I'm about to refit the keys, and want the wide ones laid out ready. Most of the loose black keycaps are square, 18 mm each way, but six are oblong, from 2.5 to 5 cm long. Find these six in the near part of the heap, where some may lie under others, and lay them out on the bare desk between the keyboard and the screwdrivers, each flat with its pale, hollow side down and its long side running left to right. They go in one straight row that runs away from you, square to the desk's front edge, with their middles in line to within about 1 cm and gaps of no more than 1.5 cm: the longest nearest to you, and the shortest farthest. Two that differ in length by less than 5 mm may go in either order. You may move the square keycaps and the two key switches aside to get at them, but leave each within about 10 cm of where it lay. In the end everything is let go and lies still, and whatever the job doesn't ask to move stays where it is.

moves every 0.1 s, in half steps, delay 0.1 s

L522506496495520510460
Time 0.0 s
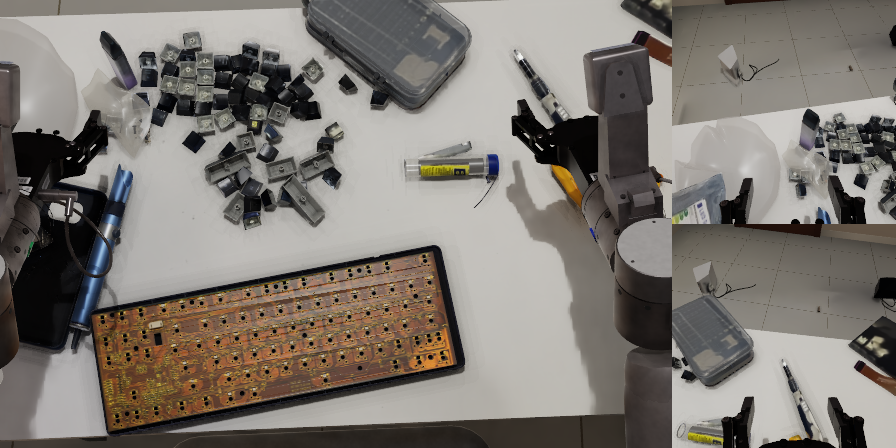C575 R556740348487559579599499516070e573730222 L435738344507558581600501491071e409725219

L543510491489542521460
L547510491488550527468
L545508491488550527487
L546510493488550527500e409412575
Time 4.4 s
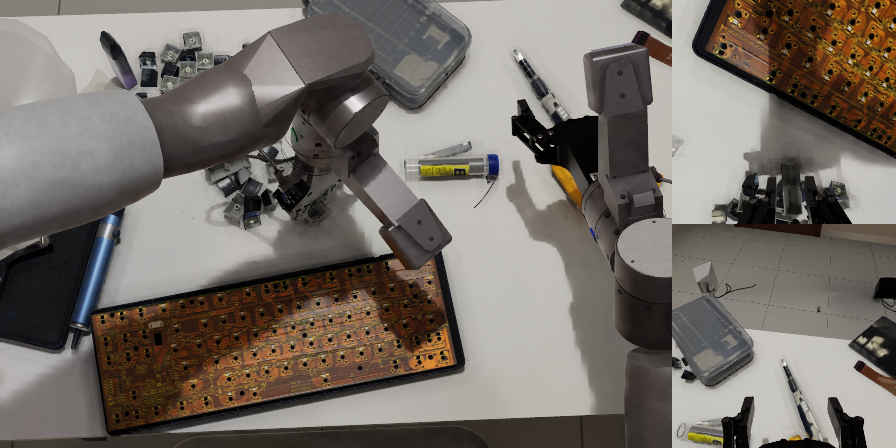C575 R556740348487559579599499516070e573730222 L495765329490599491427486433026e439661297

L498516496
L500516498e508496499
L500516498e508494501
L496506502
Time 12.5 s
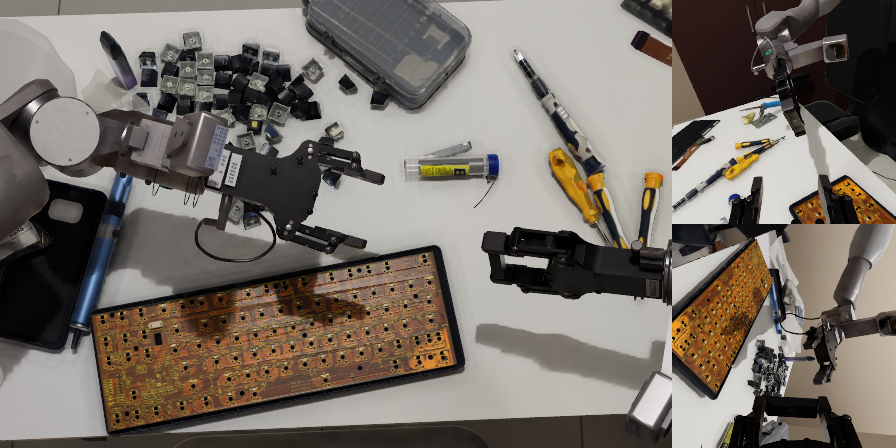C575 R536732306407534517471408527051e627680230 L509731318595518474472515405052e398686277

R515516483457494461490 L458512531522508553500e489442513
R511512487459494461490 L460514529522508553500e497446514
R511512489459494461490 L464508529520508549500
R509512485459492459490 L462510529520510551500
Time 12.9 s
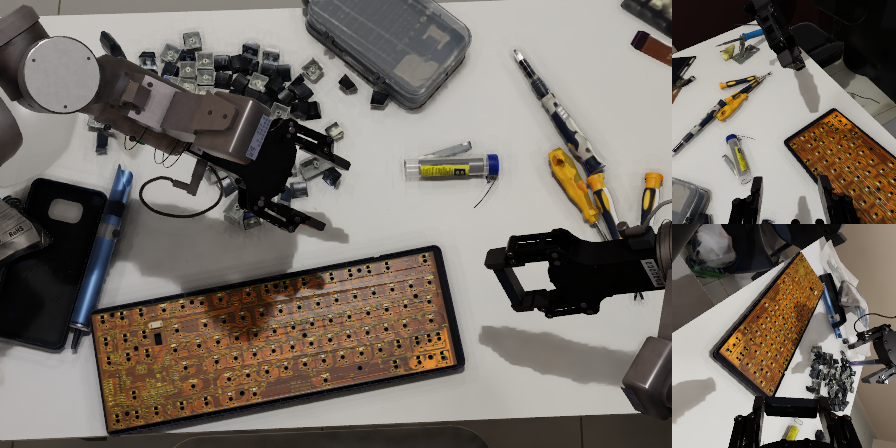C575 R539737302421561499447433552051e627676236 L500736323579556475461514409052e397674280

R511512487461490457490 L462514527522510551500
R509514489469486458490 L462516527522512551500
R509518491475482458490 L462518527522514551500
R519526491491474453490 L460518529524518548500
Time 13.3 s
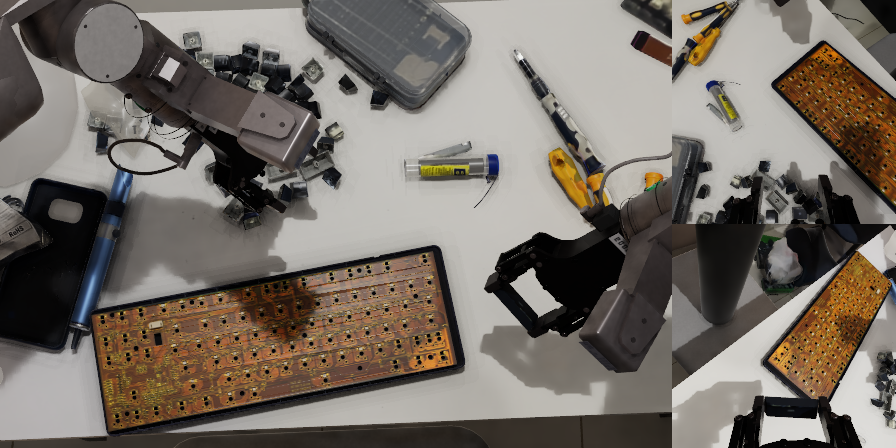C575 R541741297443578474428467561051e623682248 L491740328551584480449510414052e401663285

R531534488500464446490e478396608 L458520529524520548500
R535536487516454449490e478416582 L456524531523526544500e552448524
R535536489531448456490e482440555 L456528531523534538500e552450522
R520526493536452475490 L454532533522542528500
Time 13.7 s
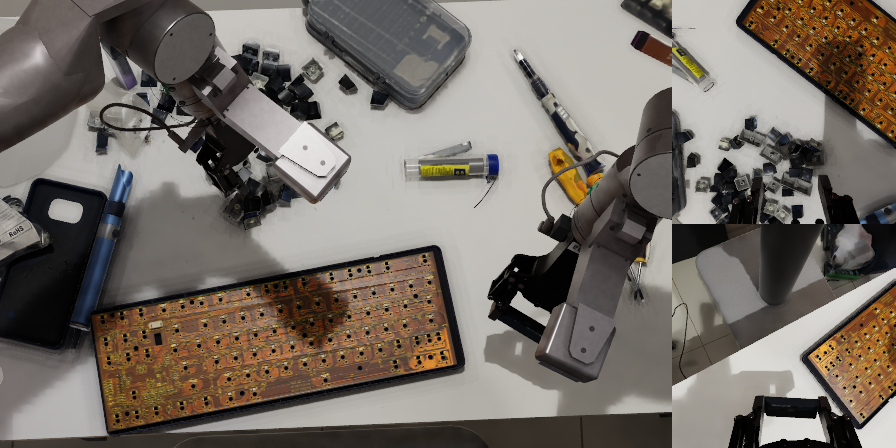C575 R546749294475591467409490541051e621670263 L482746334518598489433504426052e410655290

R509526489537456485490 L458534529519548519500
R509530483535454487490 L464536525515544511500
R509534479533454488490e506492494 L469536520513540507500
R507550481526466492504e500496500 L481534511506524504500
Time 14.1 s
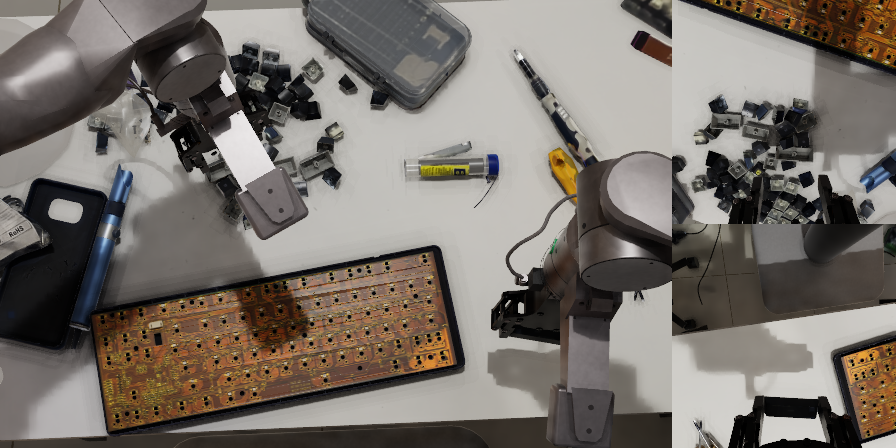C575 R549755293495599490400496507051e620668264 L474753340504600500412503452052e415652291

R505560486518476495490 L490534501500510502500e512502505
R503550490506490496493 L498520500e512496503
R499538488498498498493 L496506502
R500520500500500500493 L500496504
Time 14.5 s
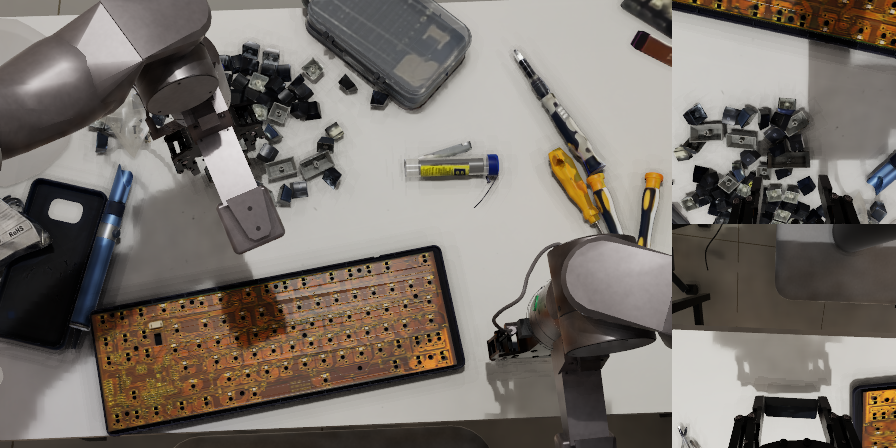C575 R550764291500600500400500493051e620668264 L473758340503600500409502459052e416653292

R502508500 L500496504
hold
hold
hold
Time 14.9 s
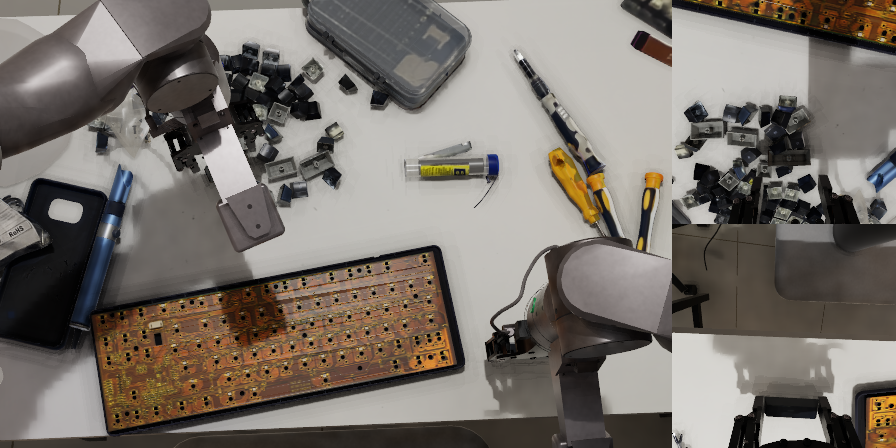C575 R550766291500600500400499493051e619669265 L473758341502600501409503459052e416653292

hold
R502508500
R500514500
R500514498
R500512498e493492513
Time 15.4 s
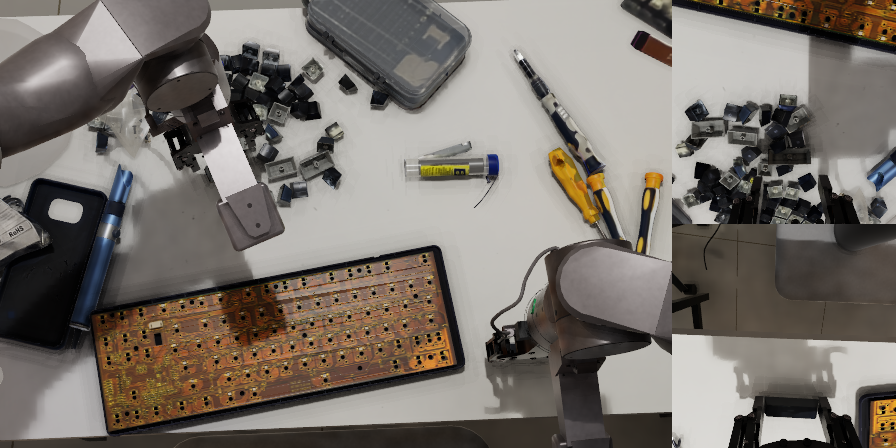C575 R550768291500600500400500493051e619669265 L473758341503600501409503459052e416653292

R500508500500500500514e495490510
R502502502500500498508
R504502502
R504502502
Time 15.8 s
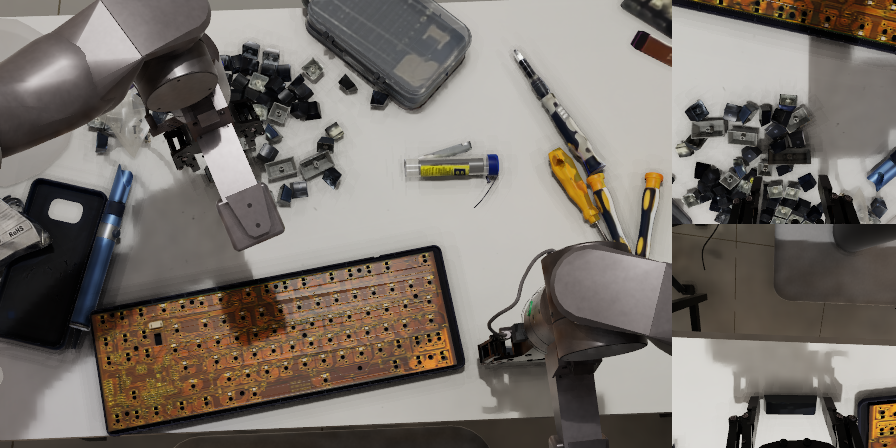C575 R549769291499600500400499492059e618669267 L473758341503600501409503459052e416653292

R504502502
R504502502
R502496504
R503488508
R501472508
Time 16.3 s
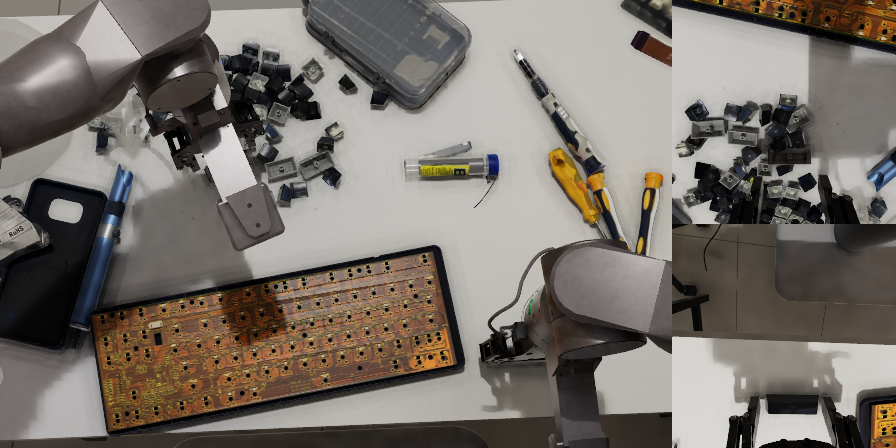C575 R550768291500600499400500493059e618668267 L473758341503600501409503459052e416653292

R500460506
R498456502
R498456502
R498464502
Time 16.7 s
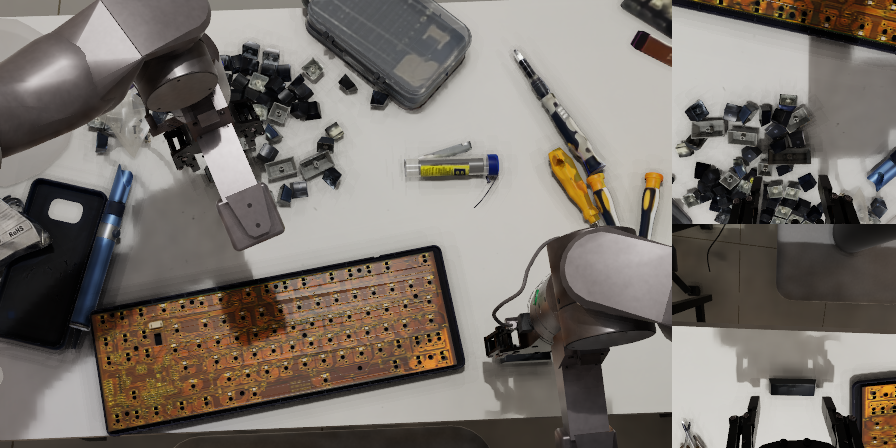C575 R550761291500600499400500493059e619666266 L473758341503600501409503459052e416653292

R498474504e502472500
R500486502e500478502
R500492504
hold
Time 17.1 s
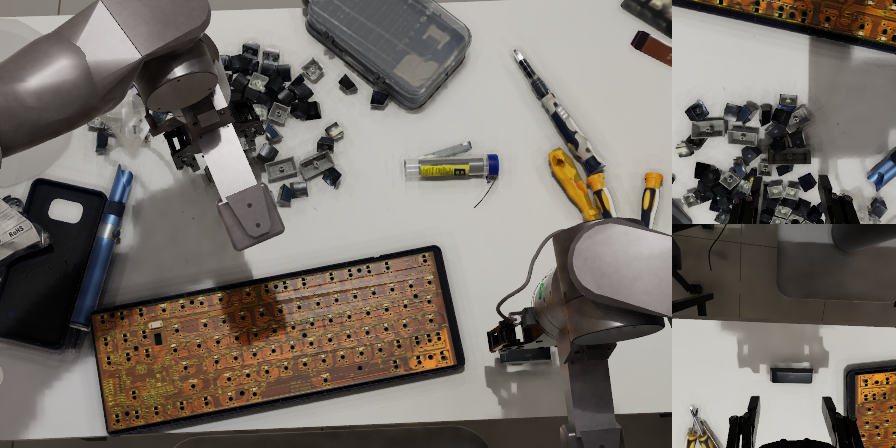C575 R550757292500600500400500493059e620663265 L473758341503600501409503459052e416653292

hold
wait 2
L502516498500498502500
L502528498500496502500
L502532494
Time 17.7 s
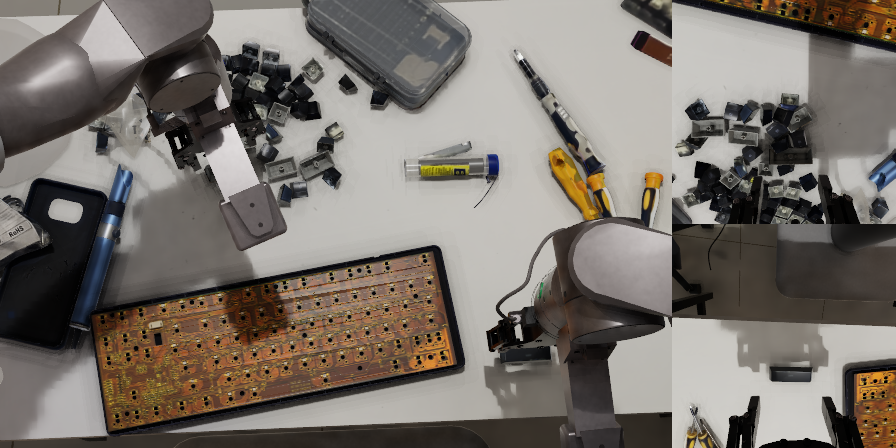C575 R550757292500600500400500493059e620662265 L473759341502600501409503459052e417653292

L500528496
L500522496
L500520496
L500518498
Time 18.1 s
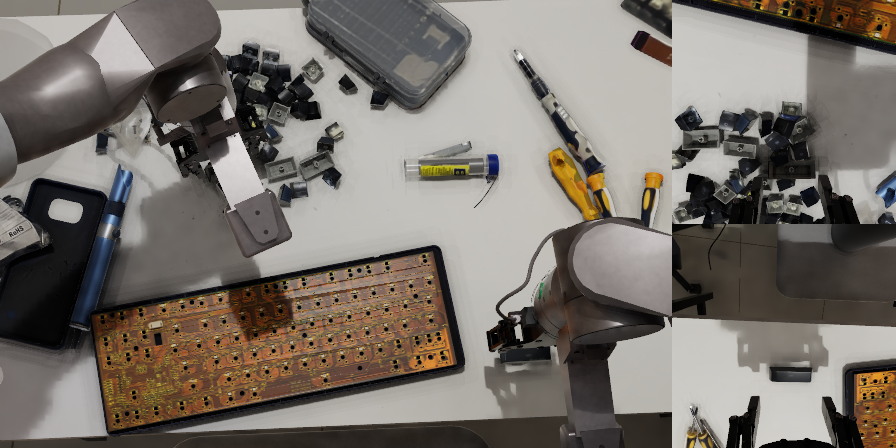C575 R550757292500600500400500493059e620662265 L473763341502600501409502458052e418656293

L498516498
L498514498
L500516496
L500512496
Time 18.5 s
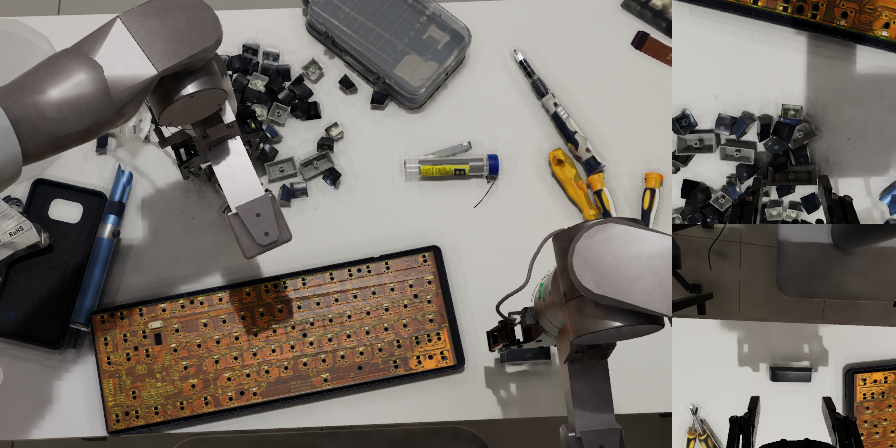C575 R550757292500600500400500493059e620662265 L473766341502600501409502458052e419657293

L500508496
L500504498500498502488
L500504498498498502488
L498504496498500500492
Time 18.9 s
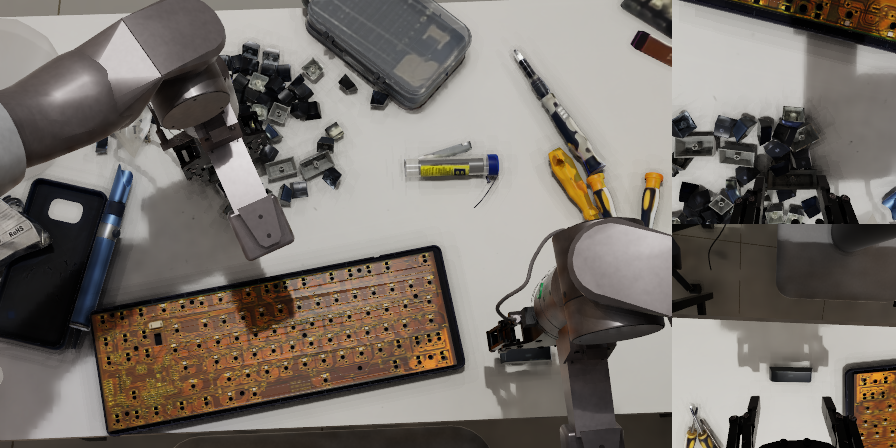C575 R550757292500600500400500493059e620662265 L473766341501600501410502457045e419657293

L498502498
hold
hold
hold
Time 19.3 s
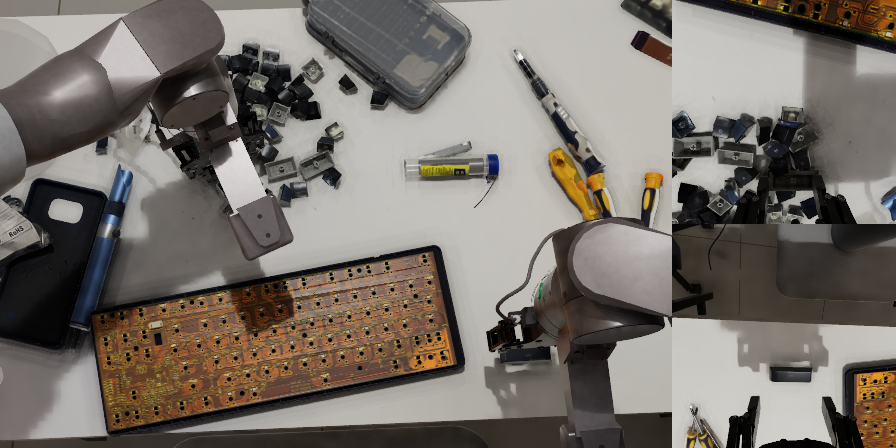C575 R550757292500600500400500493059e620662265 L473767341501600501410502457042e419657293

hold
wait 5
R490482507485512515473 L506466496502502496495
R481464513468526528473 L509430491501506492495
R484454535466534531483 L531418484508516471500
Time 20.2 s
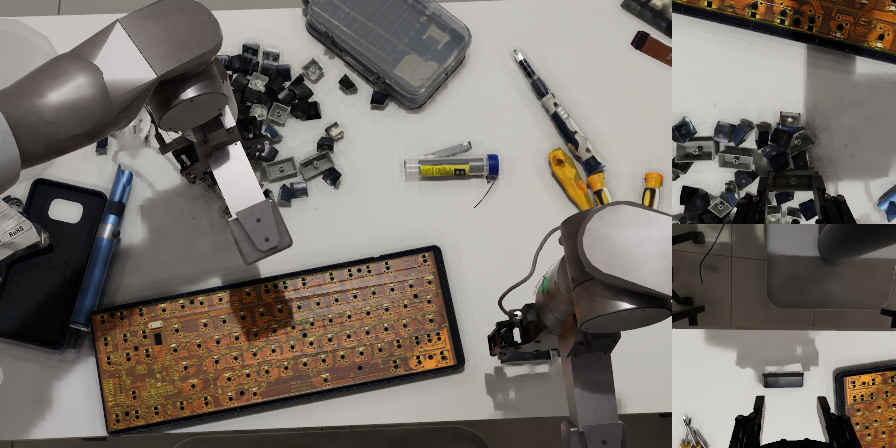C575 R548755290493599490400492498042e620662265 L474763339503600500409503458041e416656292

R485456537466534531500 L548428472511524453506
R482456535466534533500 L549442456510528447500
R484456533466534531500 L551446458510528447500
R484458531466532531500e493488513 L551452456508528449500
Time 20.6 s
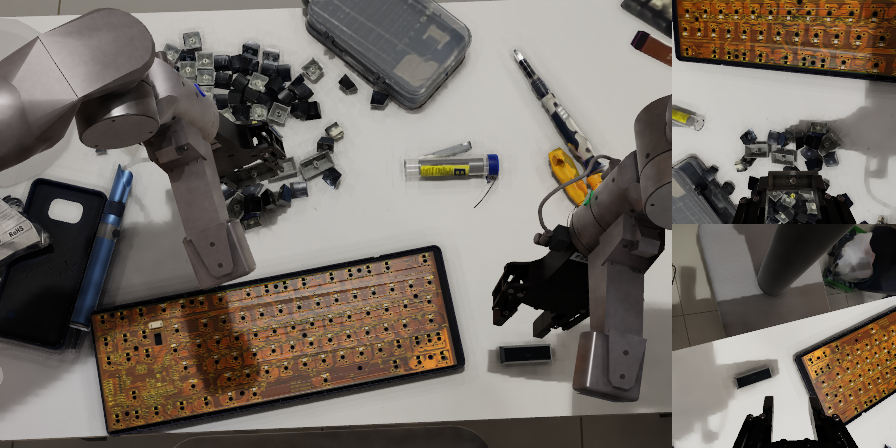C575 R543745295465588469407473526033e620660264 L483750333535594504409534476041e403653285

R486460529464532531500e491488515 L551458456508526449500
R486460531464532529500 L551462454508526447500e455550465
R486460529464532529500 L551462452508526447500e466556472
R484462525464532531500 L553462454506526447500
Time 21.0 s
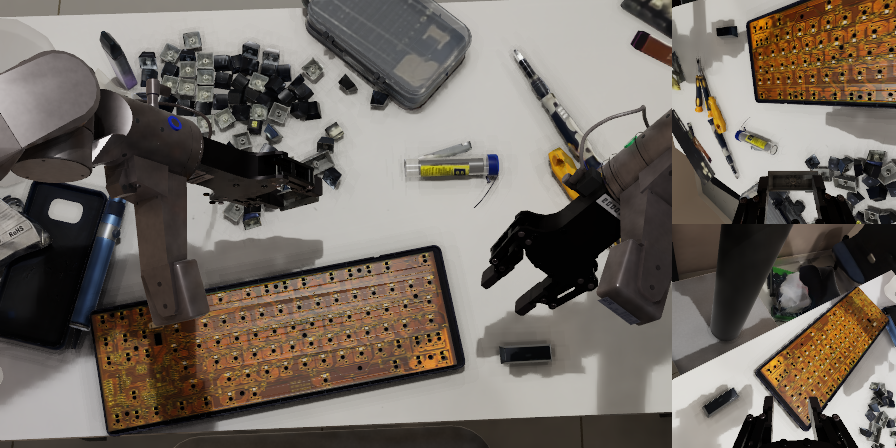C575 R538735300438567459424463554033e619659267 L494741324567574499426567498041e393659278

R484464523462532531500 L553462454506528447500
R481466521462530529500 L549464458506526449500
R477468520462530529500 L549466456506526449500
R471476512468526524500 L551464456508528449500
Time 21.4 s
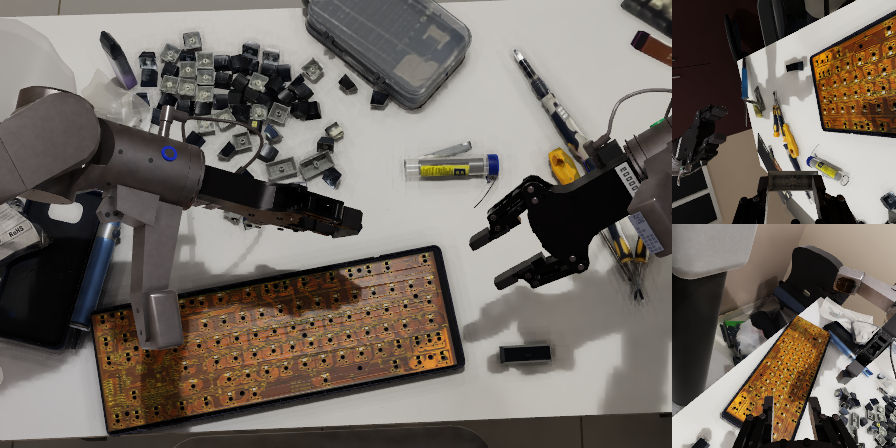C575 R533725305416538461448466578033e618662268 L505733314588545486457589515041e392670277

R468484504473520520500 L551466456508528449500
R468496496485512511500 L547468463507524453500
R471508490494504502500 L542474467505520460500e547554517
R483506491 L532480478504514470500e539542511
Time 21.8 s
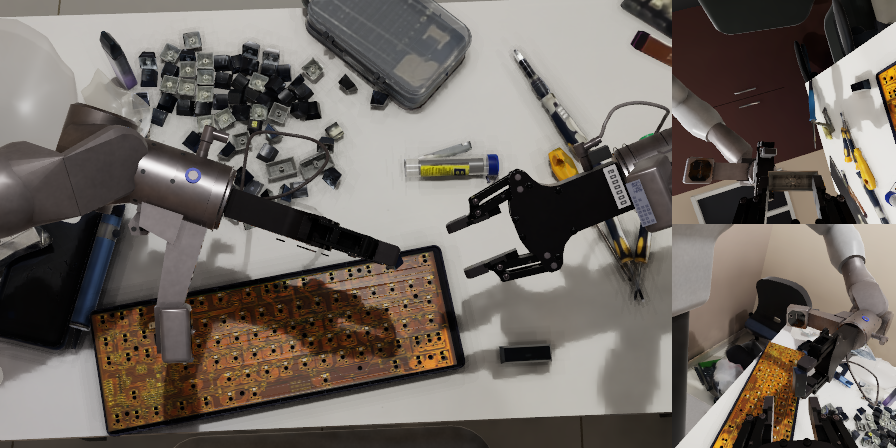C575 R527722306408522467462473588033e618665268 L514726305594514470494597525041e399680280

R494504496 L525484484502510478500
L512492493501506490500
L504498500
hold
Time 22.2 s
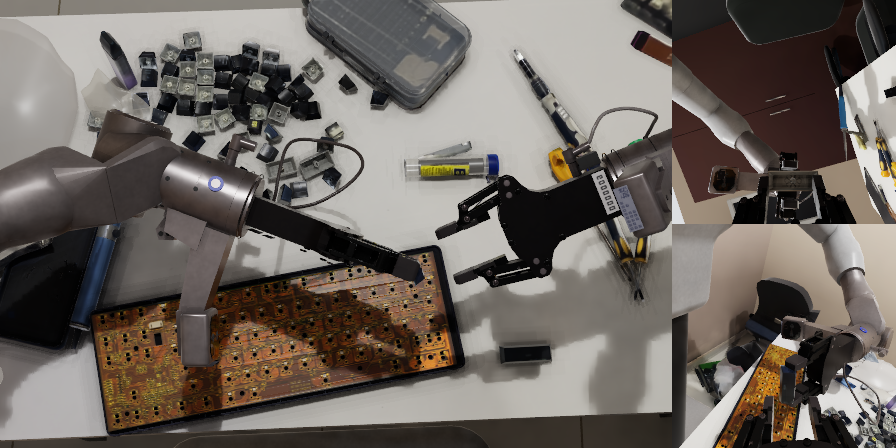C575 R525722305408522467461473588033e618665269 L518724302593502464508596527041e404685282

hold
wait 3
R490504495500500500494
R481506491500500500494
R481504487
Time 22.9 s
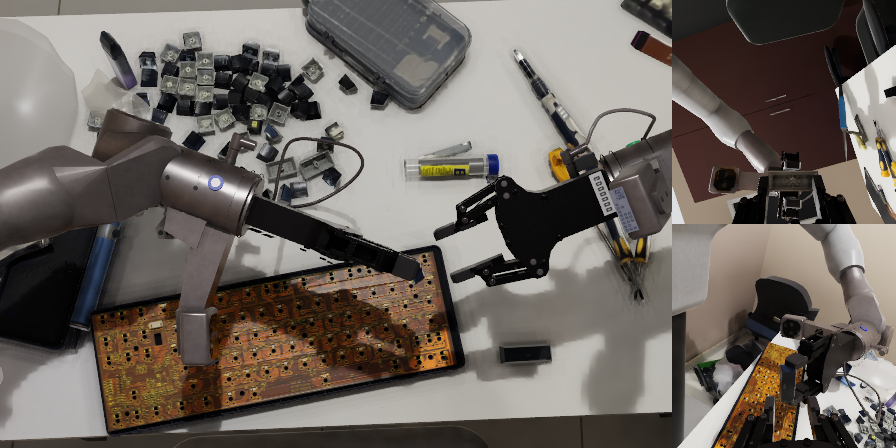C575 R524723305408522467462473588030e617665269 L518724302593502464508596527041e404685282

R483504489
R483504491
R485502491
R492500495
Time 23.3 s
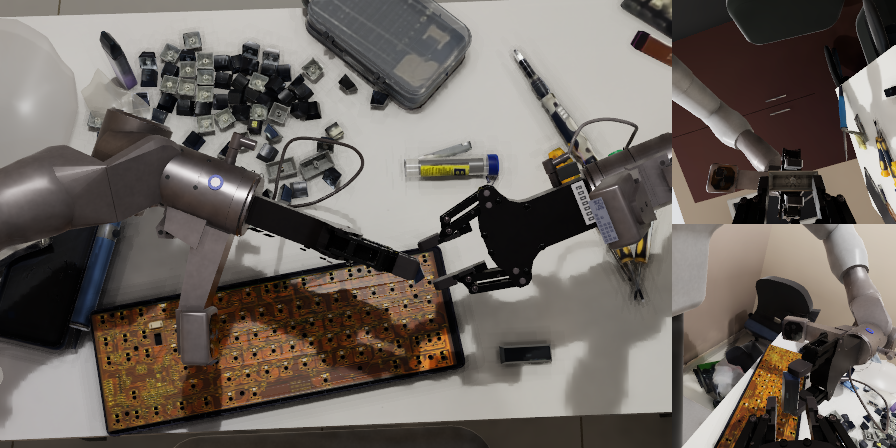C575 R521724303408522467462473588028e617665269 L518724302593502464508596527041e404685282

R490502495
R488502495
R485502491
R492502495
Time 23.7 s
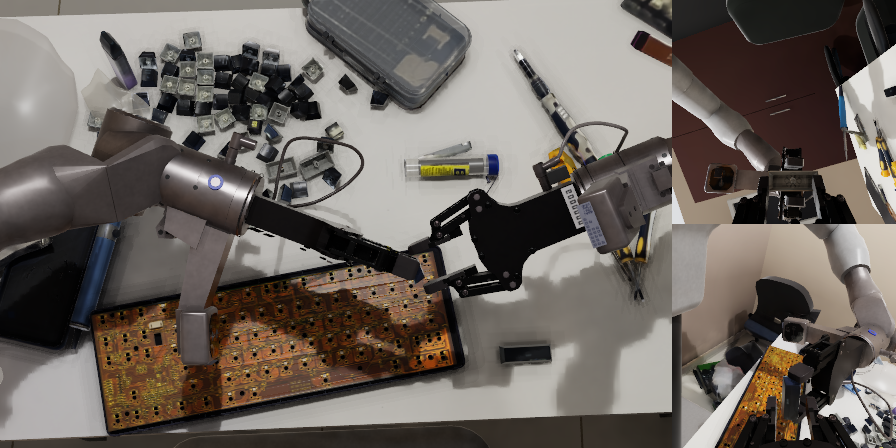C575 R519725302408522467462473588028e617666270 L518723302593502464508596527041e404685282

R496500496
hold
R500498498500500500482
R500498498500500500482
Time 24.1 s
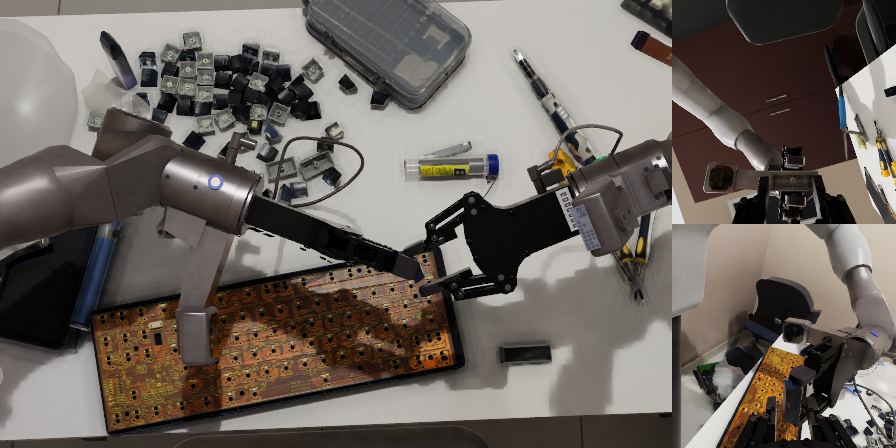C575 R518725302408522467462473588024e616666270 L518723302593502464508596527041e404685282

R500498498500500500488
R500500498500498500494
R500500498500498500494
R500500500502498500494
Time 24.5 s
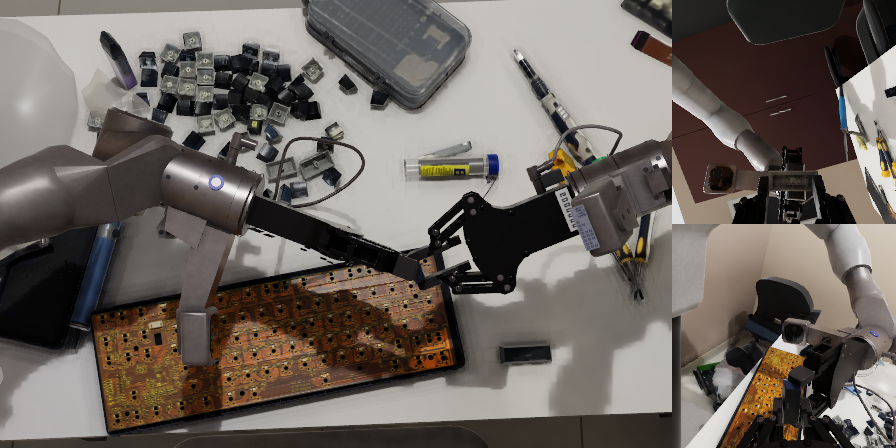C575 R518725302408522467462474589016e616666270 L519723302593502464508596527041e405685282

hold
hold
hold
hold
L500500500500500500514
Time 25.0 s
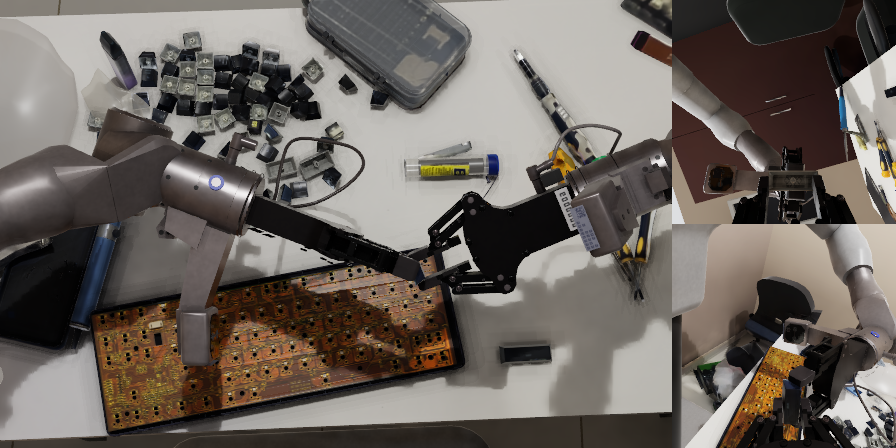C575 R518725302408523467461473588016e616666270 L519723302593502464508596527041e405685282

L500500500500500500509
L500500500500500500505
hold
hold
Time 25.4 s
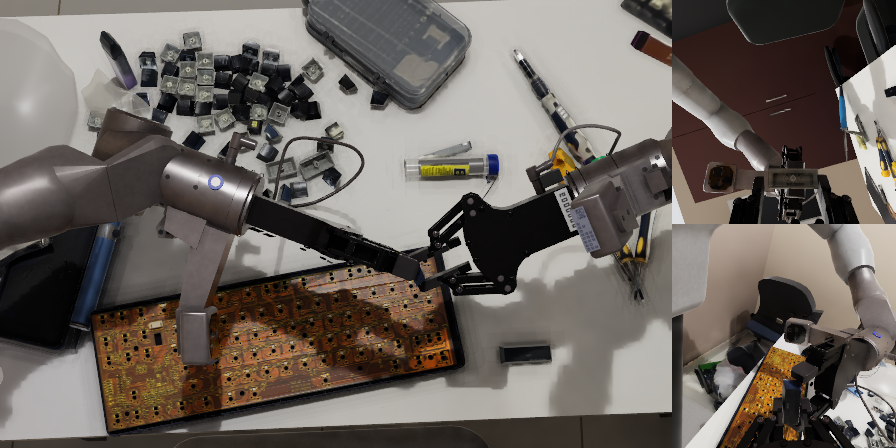C575 R518725302409523466461473588016e617665270 L518723302593502464508596527050e404685282

hold
R529496510500504496490 L488500505
R555494518499504492490 L476500508
R563516516502512470504 L454506523501496508500
R556540504503518452500 L438512535499492516500
R544538493504520448490 L458508527499494512500
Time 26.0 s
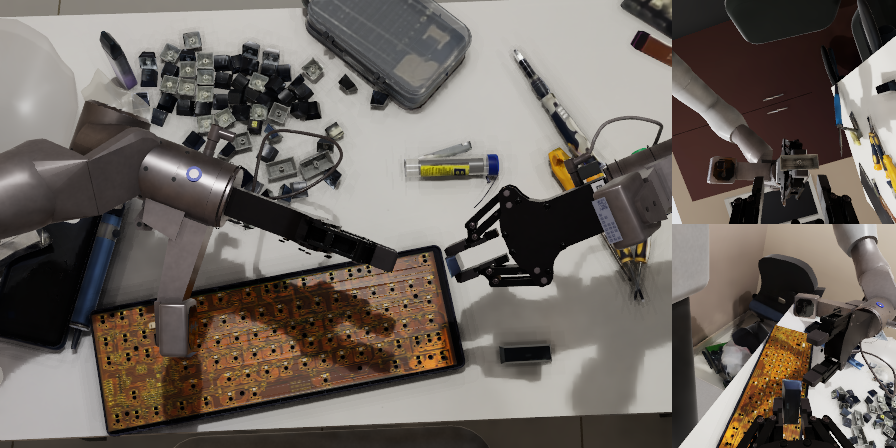C575 R528728304412537471462479590016e620663264 L512724306594505466504596527050e402684281

R537538491504520448490 L486502507
R531538488504518448504
R529540488504518448500
R527540486504516448490
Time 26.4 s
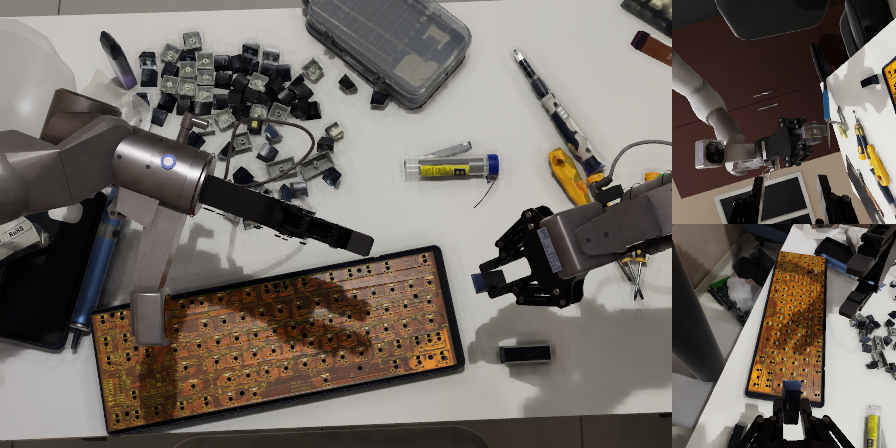C575 R537738302431570484469492595016e625659254 L509724308594508467501596526050e400682280

R527542484502516448490
R527544482502516448504e495502514
R525546482504516448500e486504535
R523552480502516448500
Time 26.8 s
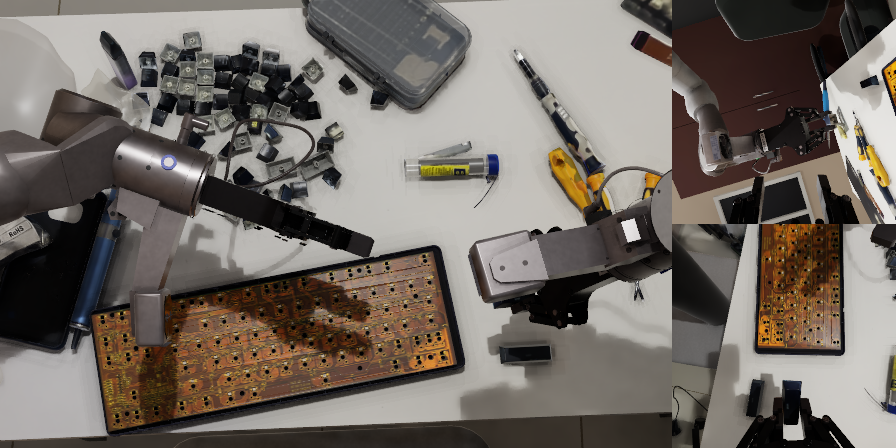C575 R544748301463593494482499598016e625658255 L509725308594509467500596526050e400682280

R525556478500514446500
R517566481499508460500
R509572481498504474500
R509560485497504486500
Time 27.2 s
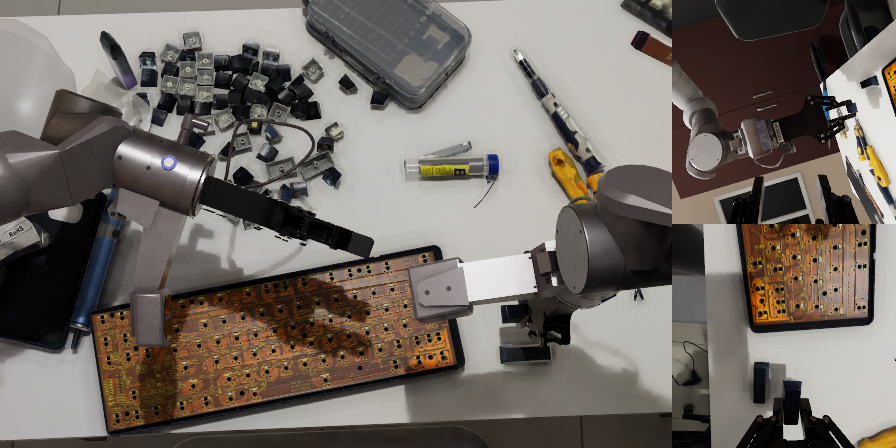C575 R549760299494600498492501600016e618658268 L509725308594509467500596526050e400682280

R501540488
R502520494
R500508496
hold
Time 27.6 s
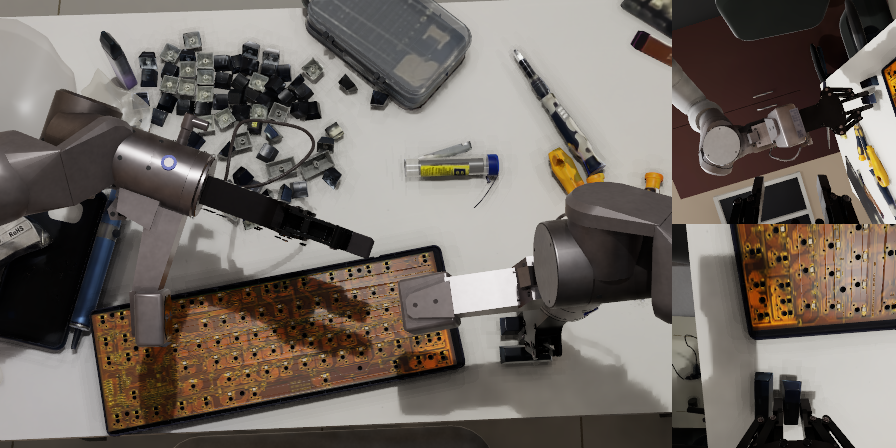C575 R549766298498600497493503600016e615661272 L509725308594509467500596526050e399681280

hold
L491516521498488522492
L481532539495478544492
R502508498 L477528542496476550495
R502514498 L483526539496478550500e477464490
